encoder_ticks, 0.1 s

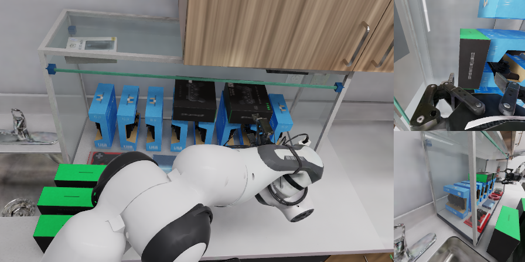R joints -54 31 -6 -98 107 104 136, 574 -524 235, 99 16 0, 0 -5 -100, 82. Camera -122 -204 923, 69 -14 -71, -10 -99 10
1430,2403,1979,935,3261,3232,3599,82

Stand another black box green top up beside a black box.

1434,2403,1983,938,3275,3252,3622,82
